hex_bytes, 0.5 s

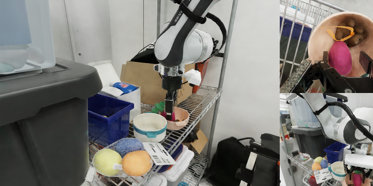R 120 314 565, 1 100 -2, -32 -2 -95, 59. Camera 362, 0 36 93, 100 1 0

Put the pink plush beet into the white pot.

7FF80289D80080080060B
